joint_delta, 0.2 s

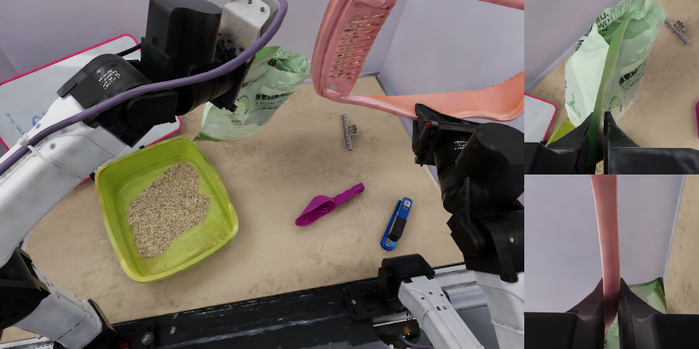R joints 0 24 49 -32 22 89, 221 -337 364, 91 -39 -13, -15 -1 -99, 8. L joints -55 93 111 -42 -20 9, 311 -25 402, 77 -51 -39, -63 -73 -27, 6. Camera -124 1 749, 56 -9 -82, -16 -99 0

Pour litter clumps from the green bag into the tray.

R500500500500500500492 L464439430568399585494
